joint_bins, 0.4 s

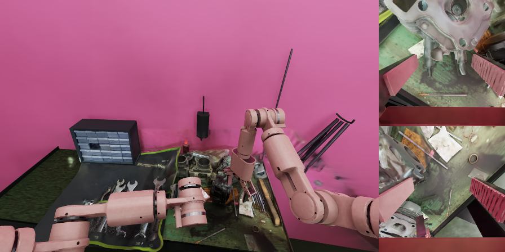R joints -35 106 113 -62 -21 109 65, 530 -185 133, 0 0 -100, -87 -49 0, 81. L joints -136 -123 153 -48 -5 81 -120, 503 -15 68, 42 -4 -91, 53 -80 28, 81. Torso joints 111. Base. Camera 53 -1 712, 86 0 -50, 0 -100 0

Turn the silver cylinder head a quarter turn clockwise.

128 128 128 128 128 128 128 255 130 122 117 143 139 118 134 254 128 128 128 128
